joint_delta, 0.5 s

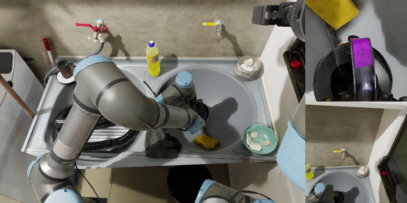R joints 69 -133 80 -90 -83 -13, 260 -229 729, 80 -18 -57, -14 -98 11, 87. L joints 42 -46 98 -154 -90 128, 550 -122 -66, 10 -14 -98, -5 99 -15, 28. Camera -109 -12 996, 55 7 -83, 6 -100 -5

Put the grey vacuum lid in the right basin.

L499522498481500499533
